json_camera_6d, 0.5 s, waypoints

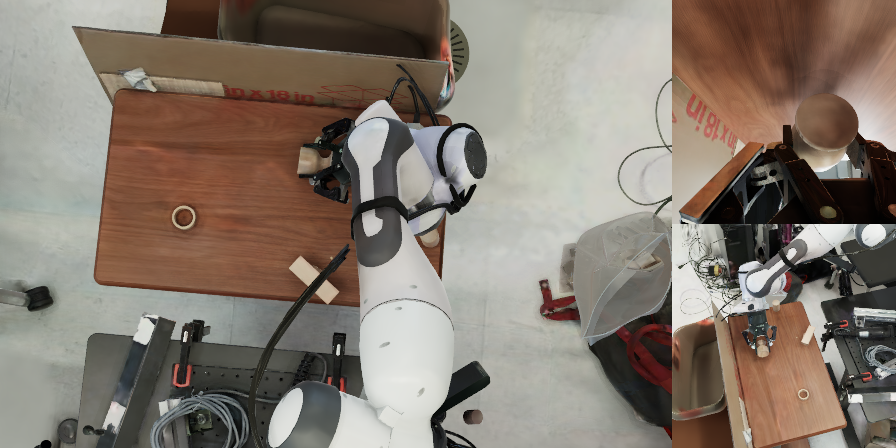R -46 -106 1387, -71 -3 70, -14 99 -10, 48. Camera 1411, 0 -10 -99
{"arm": {"position": [-0.046, -0.106, 1.387], "rotation": [0.686, 0.168, 0.708, -0.136, 0.985, -0.101], "gripper": 0.048}}

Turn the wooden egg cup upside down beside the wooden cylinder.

{"arm": {"position": [0.014, -0.046, 1.327], "rotation": [0.961, 0.150, 0.234, -0.129, 0.986, -0.101], "gripper": 0.008}}
